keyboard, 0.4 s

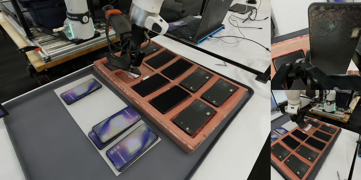R -32 345 505, -31 95 -2, -41 -12 90, 75. Camera 466, 1 69 72, 100 -2 0

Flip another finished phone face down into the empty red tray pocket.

> d20 f12 w21 i6 q5 l15 x31
